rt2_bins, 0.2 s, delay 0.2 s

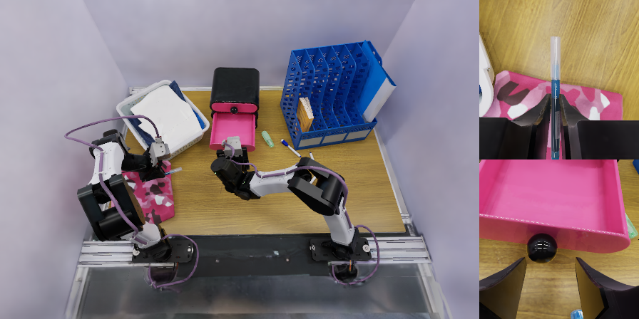R 344 57 83, 96 1 -29, 4 -99 11, 56. L 252 313 118, 23 -66 -71, -93 -36 3, 10. Camera -170 42 962, 49 0 -87, -1 -100 0

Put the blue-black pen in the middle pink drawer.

0 119 127 131 127 128 128 85 134 117 141 130 131 142 251
